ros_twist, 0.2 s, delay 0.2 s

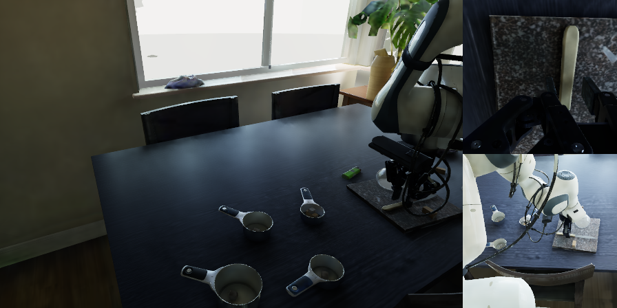R 523 -176 35, 1 -1 -100, 99 -13 1, 32. Camera 186 513 483, 79 -42 -45, -47 -88 0

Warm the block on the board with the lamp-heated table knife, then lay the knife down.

twist: {linear: {x: 0.000, y: 0.002, z: -0.011}, angular: {x: 0.00, y: 0.01, z: -0.02}}
gripper: {position: 0.032}
